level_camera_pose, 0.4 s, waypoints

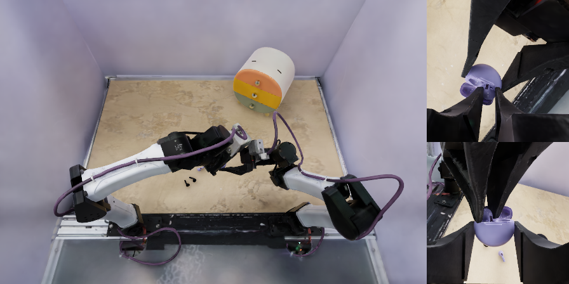R 36 726 330, -98 -13 -13, -9 -24 97, 49. L 26 710 318, 49 79 38, 56 5 -83, 16. Camera 951, 1 87 49, 100 -1 0
R509681332402487487491476597049 L507678329549579538556505417016

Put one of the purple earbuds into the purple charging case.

R509681333402487487491475596007 L507678329548579537555505417031
